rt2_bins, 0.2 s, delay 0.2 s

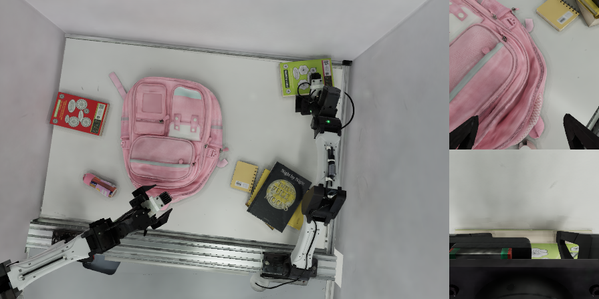R 640 -411 23, 56 11 -82, -20 98 -1, 88. L 209 87 140, 44 -44 -78, -77 -63 -8, 96. Camera 357 -126 1174, 4 1 -100, 10 -99 -1

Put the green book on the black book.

0 132 131 127 128 125 122 20 128 128 128 128 128 128 0
